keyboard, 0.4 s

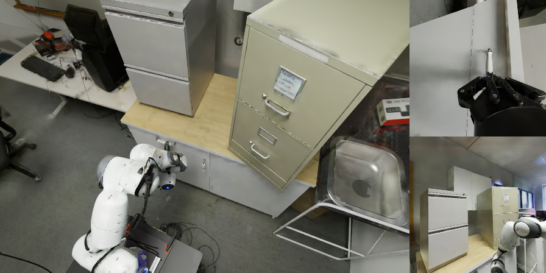R -271 1198 747, -15 26 95, 8 -96 27, 13. Camera 1109, -1 83 55, 100 1 0

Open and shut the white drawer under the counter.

> a3 r1 s11 z31
